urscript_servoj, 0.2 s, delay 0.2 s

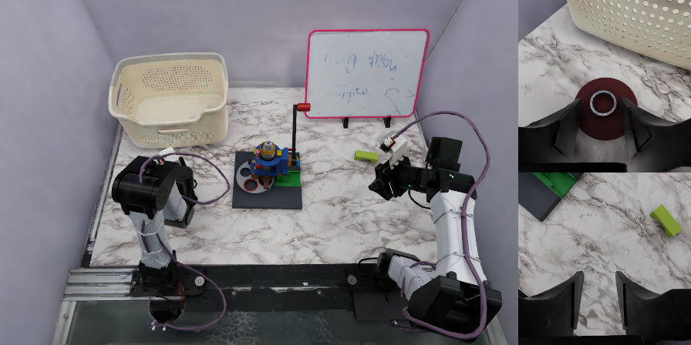R joints -16 55 49 -52 -38 -45, 233 -283 176, 57 47 -67, 64 -77 0, 41. L joints -13 110 17 75 -42 -13, 357 343 26, 82 51 -24, 53 -85 0, 50. Camera -168 55 940, 49 -1 -87, -1 -100 1
servoj([-0.2783, 0.9679, 0.8628, -0.9043, -0.6636, -0.7845]) # right
rq_move(140) # right
servoj([-0.2308, 1.9260, 0.2962, 1.3081, -0.7394, -0.2199]) # left
rq_move(115) # left

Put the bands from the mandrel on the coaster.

rq_move(137) # right
servoj([-0.3586, 1.8022, 0.2109, 1.2342, -0.8469, -0.2783]) # left
